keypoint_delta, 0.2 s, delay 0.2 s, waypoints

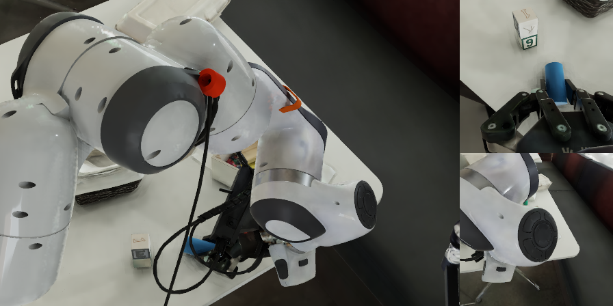R -35 1144 711, -67 71 22, 32 0 95, 34. Camera 1163, 0 78 63, 100 0 0

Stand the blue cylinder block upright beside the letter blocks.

R501499501509499532488500468
